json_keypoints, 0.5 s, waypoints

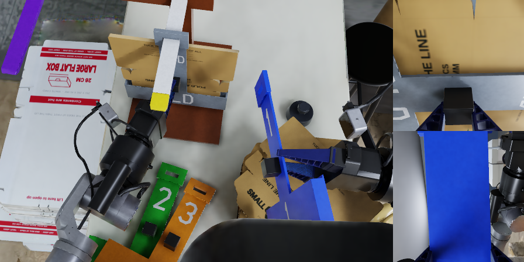R 308 -90 286, 20 98 7, -1 7 -100, 54. L 509 101 139, 93 -36 -7, 7 -1 100, 26. Camera 121 38 891, 36 1 -93, 3 -100 0
{"right": {"points": [284.7, -207.0, 278.1, 309.0, -92.4, 323.1, 307.9, -87.0, 249.7]}, "left": {"points": [397.1, 144.7, 147.8, 510.2, 100.8, 162.0, 506.8, 101.1, 116.3]}}

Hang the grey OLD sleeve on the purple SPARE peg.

{"right": {"points": [284.6, -207.0, 277.9, 308.8, -91.7, 313.5, 308.0, -87.7, 258.9]}, "left": {"points": [227.7, 165.0, 152.0, 340.2, 121.0, 155.2, 337.5, 121.4, 126.7]}}
